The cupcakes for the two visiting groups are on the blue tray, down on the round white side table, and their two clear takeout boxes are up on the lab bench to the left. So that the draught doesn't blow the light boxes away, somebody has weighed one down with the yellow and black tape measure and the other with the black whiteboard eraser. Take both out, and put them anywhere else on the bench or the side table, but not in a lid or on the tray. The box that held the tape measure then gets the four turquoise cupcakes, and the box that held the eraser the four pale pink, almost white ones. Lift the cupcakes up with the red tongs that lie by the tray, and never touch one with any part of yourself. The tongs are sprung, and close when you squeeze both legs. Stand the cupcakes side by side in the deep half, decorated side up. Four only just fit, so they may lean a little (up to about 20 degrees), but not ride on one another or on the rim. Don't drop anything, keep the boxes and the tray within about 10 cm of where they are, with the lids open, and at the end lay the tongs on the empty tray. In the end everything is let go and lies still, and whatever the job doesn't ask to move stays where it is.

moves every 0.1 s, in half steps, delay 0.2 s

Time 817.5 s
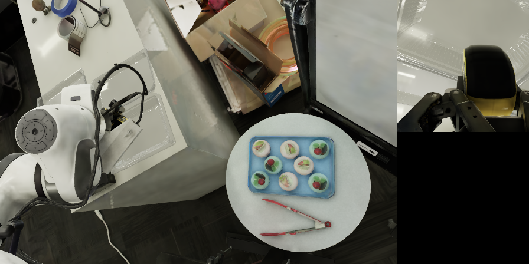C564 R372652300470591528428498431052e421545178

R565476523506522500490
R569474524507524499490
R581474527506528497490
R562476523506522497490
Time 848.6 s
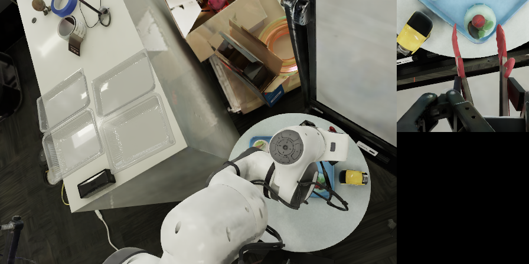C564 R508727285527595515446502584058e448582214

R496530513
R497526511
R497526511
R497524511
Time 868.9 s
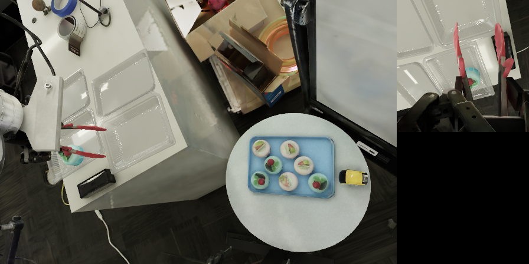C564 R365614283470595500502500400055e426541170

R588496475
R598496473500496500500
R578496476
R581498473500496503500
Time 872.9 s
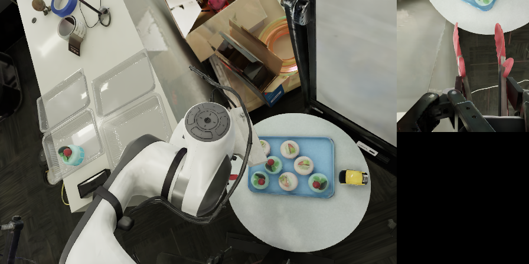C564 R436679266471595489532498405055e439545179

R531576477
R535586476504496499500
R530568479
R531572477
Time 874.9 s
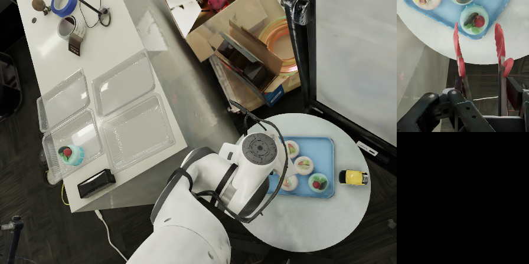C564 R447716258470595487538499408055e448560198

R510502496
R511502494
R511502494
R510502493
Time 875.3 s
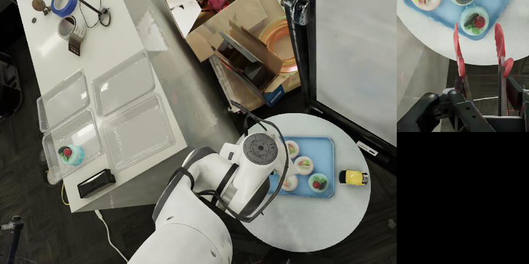C564 R447716259470595487538499408055e449561199

R507502490
R501500490
R500500492
R497498494
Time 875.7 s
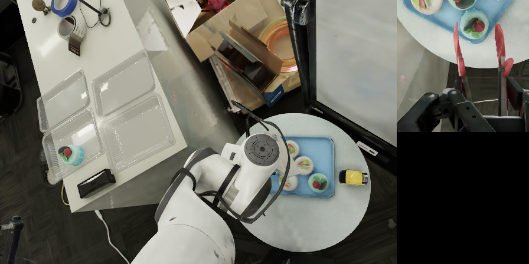C564 R448717258471595488538500408055e450561199

R500496497
R499494499
R500494500
R500494500
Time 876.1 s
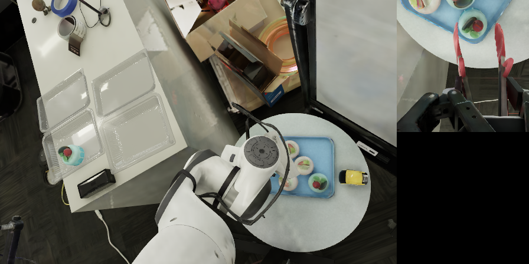C564 R448717258471595488539500408055e450561199

R500494500
R500494500
R501496499
hold
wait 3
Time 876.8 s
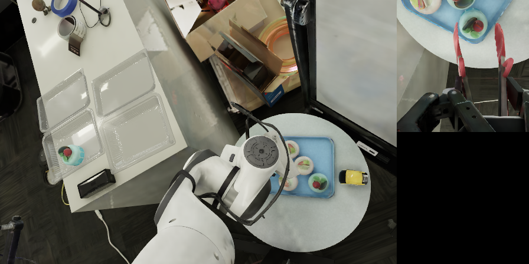C564 R448717258472595488539500408055e449560198

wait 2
R482518493
R462536487
R460558489
R466572494
R477576503
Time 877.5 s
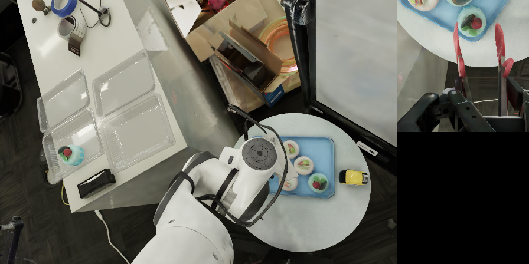C564 R446718256472595487540499408055e450561199

R486562508e521546535
R489554514e523544531
R492546520
R497544520
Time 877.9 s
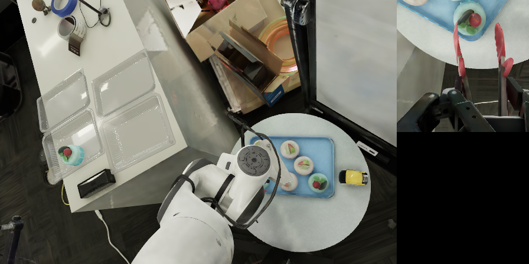C564 R443726253472595487540499408055e450565202

R499542521
R497542520
R496540518
R496540518e525538520
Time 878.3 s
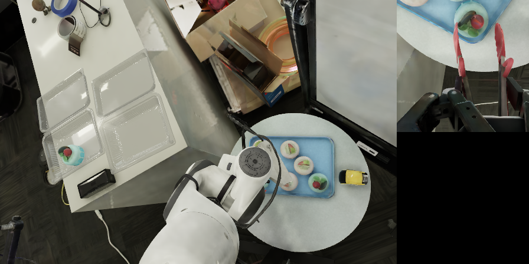C564 R443730254472595487540499408055e452568204

R496540518e527538518
R497534517
R497528517
R497522517500506500500
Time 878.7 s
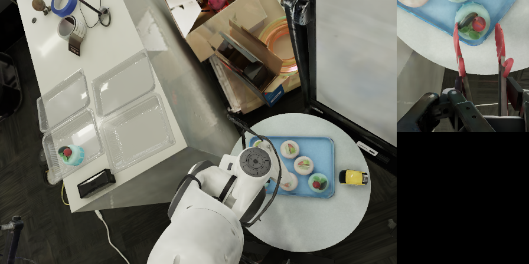C564 R443732254472595487541500409055e454570205

R494520517
R494520517500506500500
R494518514
R497514508
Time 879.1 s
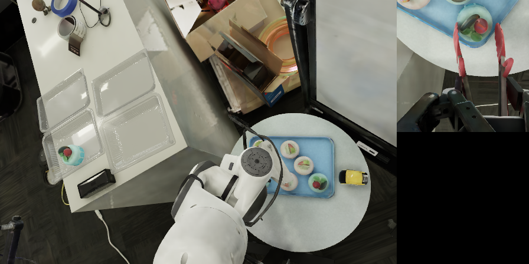C564 R443733255472595488540500408055e455571206

R500508506
hold
hold
R500494500
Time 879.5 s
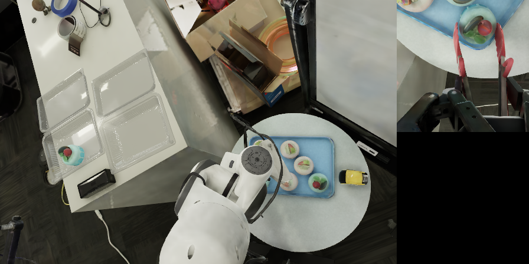C564 R443736256472595488539500408055e455573207

R499494499
R500496497
R500496497
R500496497
R500496497
R500496497
R500496497
R500496497
R500496497
R500496497
R500496497
R500496494
R500498494
R500498494
R499498496
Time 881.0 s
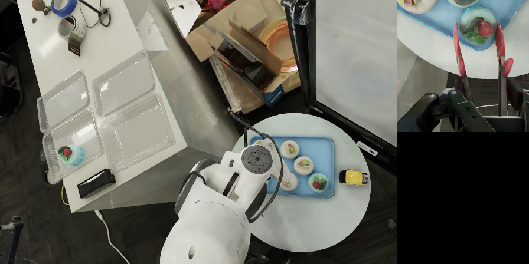C564 R443735256472595488539500408055e456573207

hold
R500500500500500500480
R500500500500500500480
R500500500500500500483
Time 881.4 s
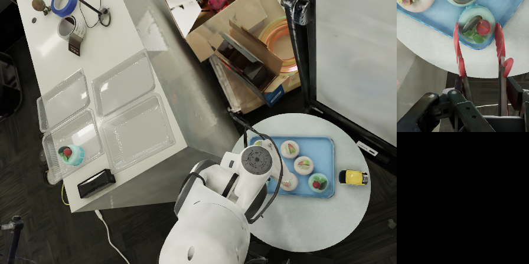C564 R443735256472595488539500408053e455573207

R500502500500500500485
R500502500500500500485
R500502500500500500485
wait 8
R500456500
R500412500
R499370504
R493340504499504501490
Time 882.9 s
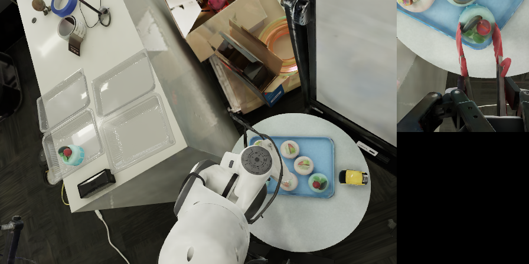C564 R443733256472595489539500408050e454570205

R484330516497512500490
R476334524497518500490
R469344537497522500490
R463354545497526503490
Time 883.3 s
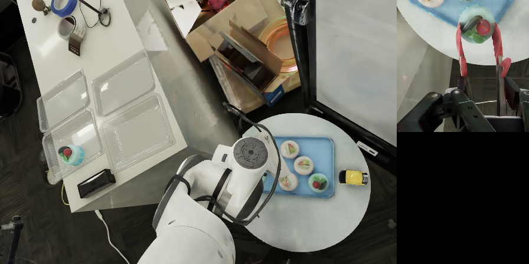C564 R443712260472595490535501407050e450558196

R460360554497528503490
R459362561499530504490
R459362569499530504490
R459362572499530504490
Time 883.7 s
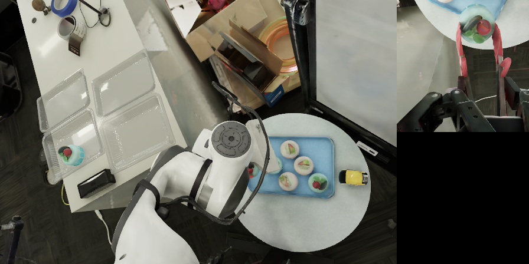C564 R438691268472596493524500403050e445549186

R460362574499530504490
R462364575499530504490
R463364574497530506490
R465364575497530506490
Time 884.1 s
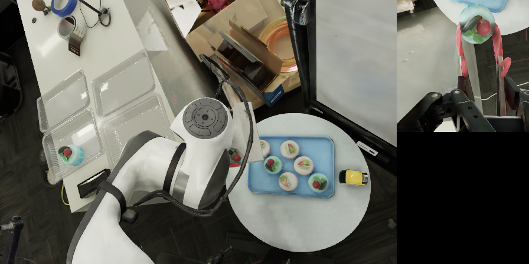C564 R433672278471596498510501400050e441545179

R466366576497530506490
R466366576497530503490
R466366576497530503490
R467366575497530503490
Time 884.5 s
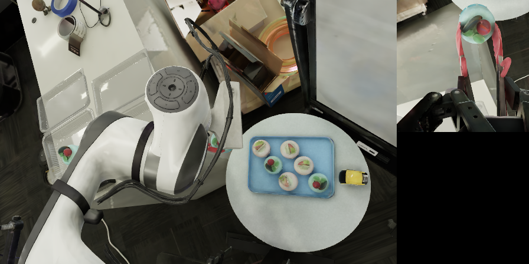C564 R428652288470595503494501400050e439543176

R462370575496530501490
R455374574496532501490
R439382569497534500490
R424390568497534500490
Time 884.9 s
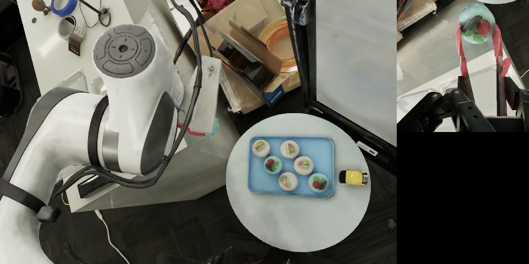C564 R423633297470595508479501402050e437543175

R415414557494532500490
R414434547494530500490
R418450542494528500490
R418468537496526501490
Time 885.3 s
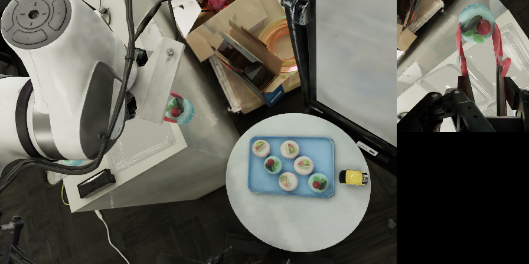C564 R410617304472595513463502407050e435543176

R415476531496524501490
R412482528497524500490
R409488525497524500490
R407492525500522500490
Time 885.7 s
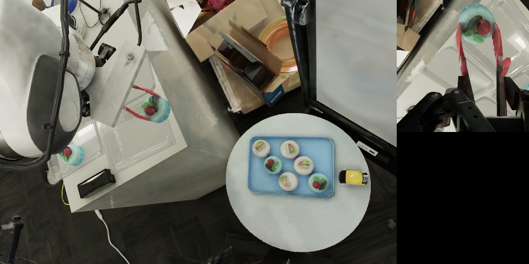C564 R397613305473595514452500412050e432543177

R405496527501522501490
R404500525503522500490
R404502523503522500490
R404504523503522500490
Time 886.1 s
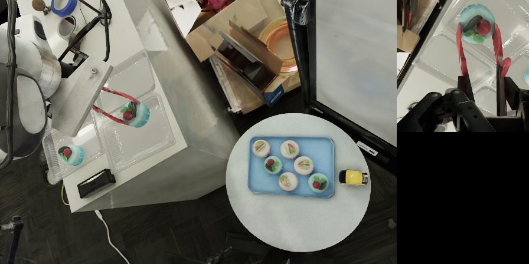C564 R383612305475595516443499418050e429544177

R404502523501522501490
R402502524501522501490
R402502524501522501490
R401504525504522501490
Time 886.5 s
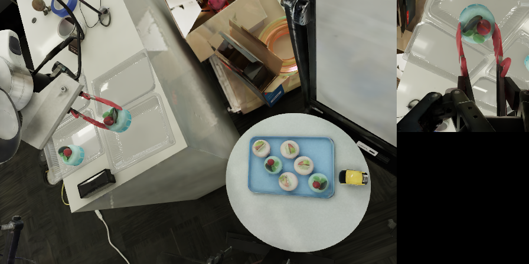C564 R368613303477596519435499424050e425545178

R400504524504522501490
R398504523503522503490
R398502523501522501490
R398502523501522501490
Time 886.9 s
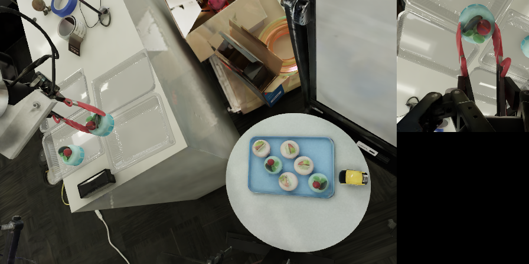C564 R354613302480596521427500431050e421547181

R398504525501522501490
R398506523501522501490
R400506521501522501490
R405506521500520500490
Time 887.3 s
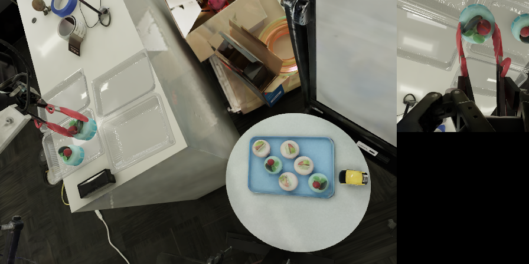C564 R339613301481595524421500439050e415550184

R432504523500516500490
R445504524499516499490
R456504524499514499490
R460504523499514499490
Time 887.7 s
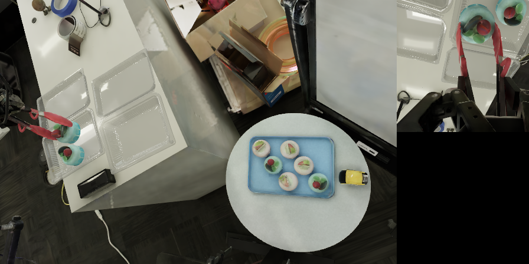C564 R326614301482595526416499445050e410553187

R462504518499512499490
R467504518497510497490
R473504518499508496490
R477504520499508496490
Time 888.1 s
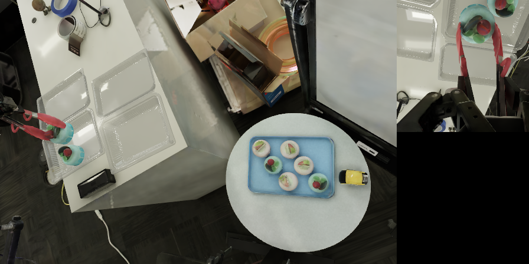C564 R320614301483595527414499449050e407556189

R479506518500508497490
R479506518500508497490
R480506517500506497490
R487504516
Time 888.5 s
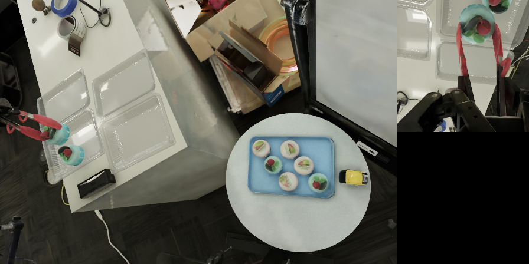C564 R317614301484595527413499451050e404558190

R494504517
R500504517
R501504518
R501504516
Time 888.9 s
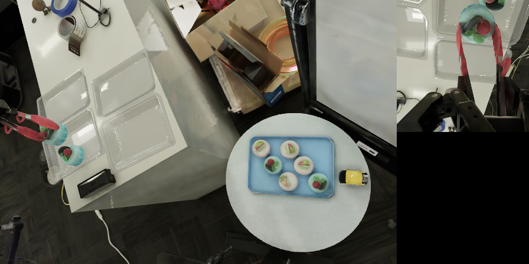C564 R315614301484595527412499452050e403560191

R497502514
R496500513
R496496507
R499494504
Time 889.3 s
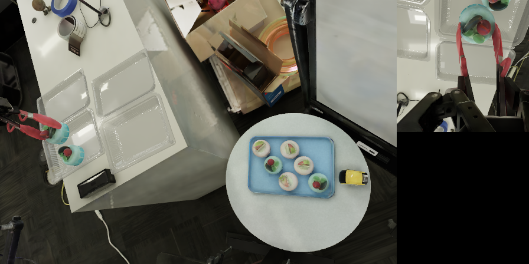C564 R316615303486595527412500453050e402561192

R500494500
R501496499
hold
hold
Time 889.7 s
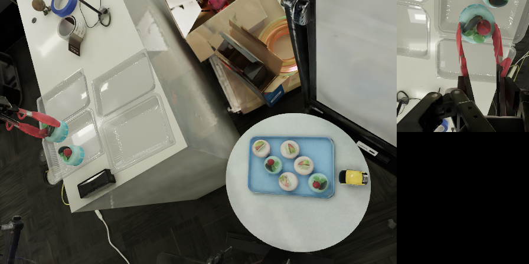C564 R315615303486595527412500453050e401562193

R503502497
R503502497
R503502497
R503502497
R503502497
R503502497
R503502497
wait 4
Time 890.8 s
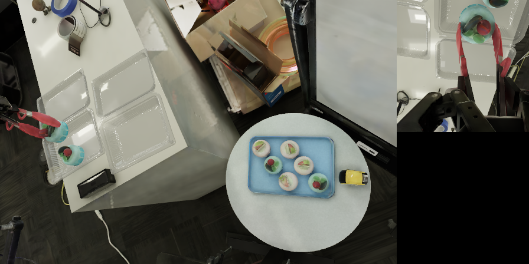C564 R315615303486595527412500453050e401562193

R501496499
R501496499
R499516504
R494536511
R493558510
R490570513
R489564511
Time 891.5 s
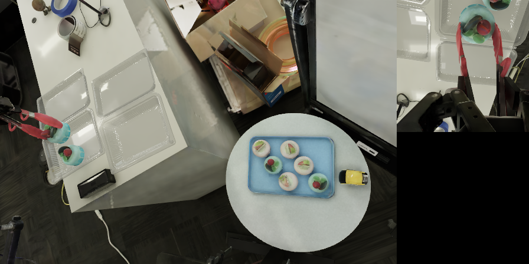C564 R316618303487596526412501453050e401562193

R489554511
R490540513
R490534513
R490532513
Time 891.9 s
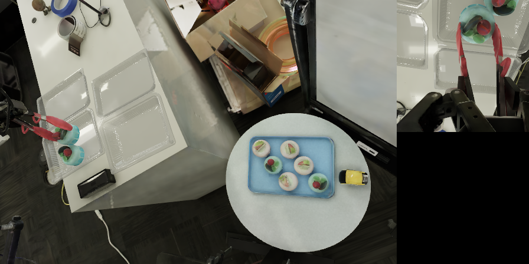C564 R316627303487596526412501453050e401562193

R490532513
R490532513
R490530513
R489526511
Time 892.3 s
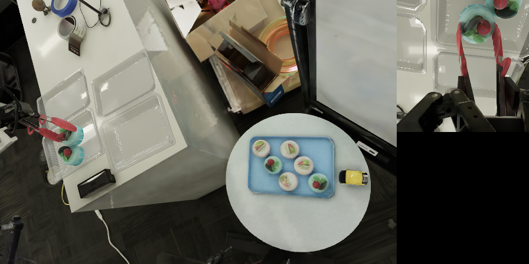C564 R316631303487596526412501453050e401563193

R487526513
R487526513
R487526513
R489520514
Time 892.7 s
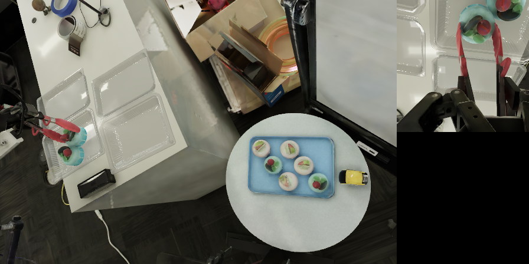C564 R316634303487596526412501453050e401563193

R489514514
R489508514
R487506513
R487506513
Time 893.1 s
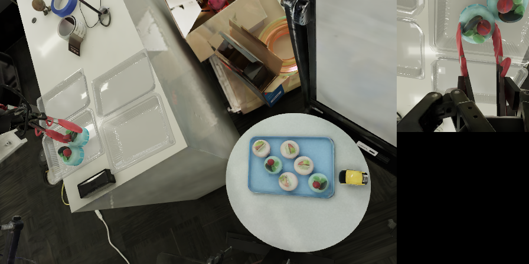C564 R316635303487596526412501453050e401563193

R489506511
R492506508
R493502507
R496498504
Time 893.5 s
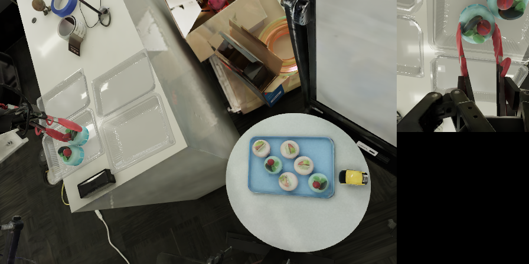C564 R315636304486595527412501453050e401563194

R496496504
R496494501
R496496501
hold
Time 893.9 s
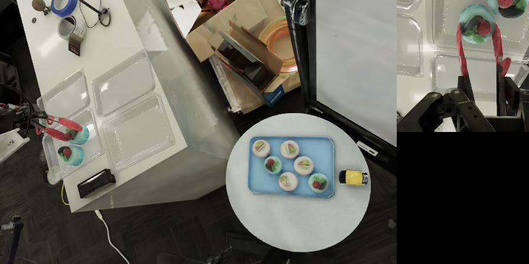C564 R315636304486595528412500453050e401564194

hold
hold
hold
R503500497
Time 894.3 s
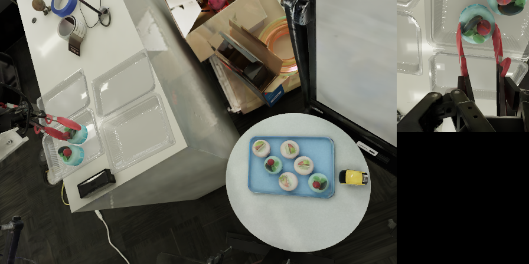C564 R314636305485595528412500453050e401564194

R503500497
R503500497
R503500497
R503500497
R503500497
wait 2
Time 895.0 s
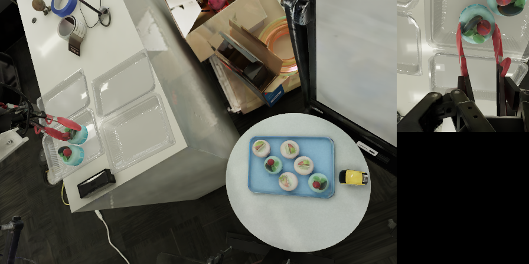C564 R314636304486595527412500453050e401564195

hold
R503498500500500500514
R501498499500500500505
R501498499500500500505
hold
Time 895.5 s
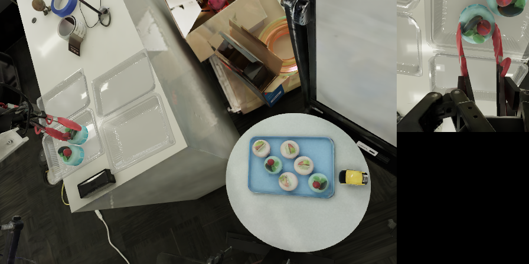C564 R314636305486595527412500453058e401564195

hold
hold
hold
hold
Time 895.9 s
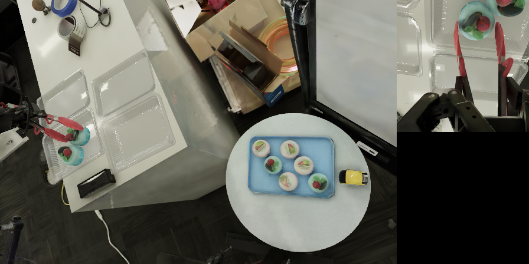C564 R314636304486595527412500453055e401564194

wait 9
R501456499
R503412500
R534390503500498500500
R562388506499494501500
R585426509499490501500
R595464507497488503500
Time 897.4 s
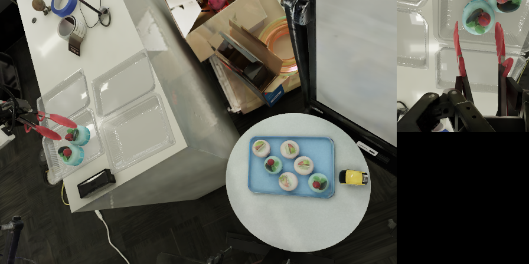C564 R318623305487595528411502454055e403561193

R596496503497486503500
R565512494497488503500
R561512493499488504500
R561508496500486506500
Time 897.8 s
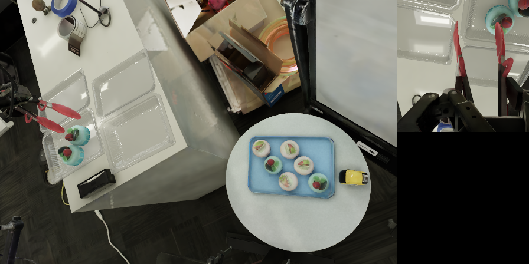C564 R334617307488596526412502452055e409556190

R574504497501486507500
R557502500501488507500
R562500500503488506500
R565500500503488506500
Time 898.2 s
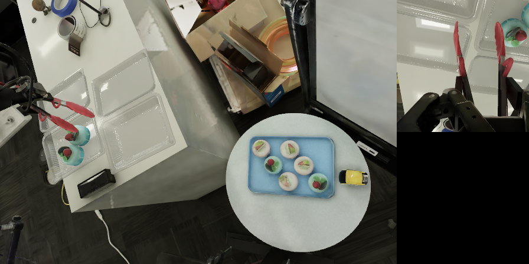C564 R345618308487596525414501449055e414552188

R575502501504488507500
R557502503504490507500
R564500504504490507500
R566500504504488507500
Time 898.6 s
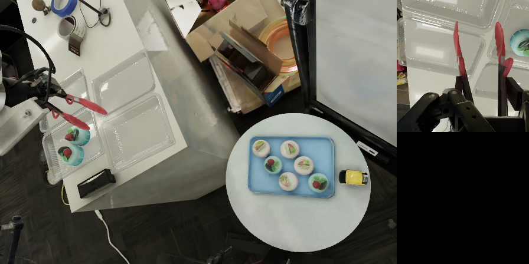C564 R356618308486596524416501446055e418550185

R578500507504488507500
R559500506504490507500
R565498509506490506500
R568498509506490506500
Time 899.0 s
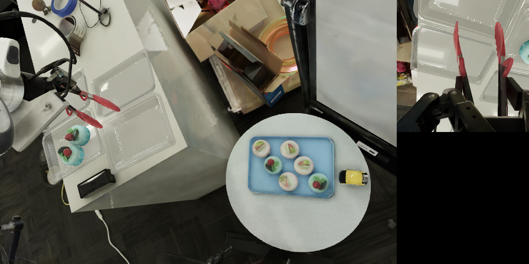C564 R367618309485596522418500443055e422547183

R579498511506488506500
R561498510506490506500
R566498510506490506500
R569500510506490506500
